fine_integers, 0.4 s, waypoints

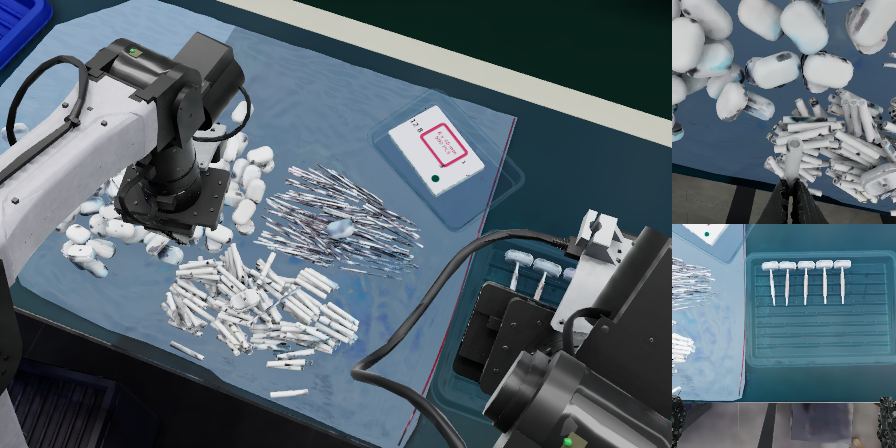R 273 -228 312, 48 -1 -88, -2 -100 1, 94. L 323 147 98, -11 1 -99, 19 -98 -3, 5. Camera 66 -131 890, 38 15 -91, 37 -93 0
27295,-22770,31185,30337,-202,7739,9400,32258,14746,9799,-31015,-3042,1750,493

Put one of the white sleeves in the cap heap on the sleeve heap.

27295,-22766,31195,30337,-204,7744,9400,28299,11853,7500,-31016,1476,3115,126
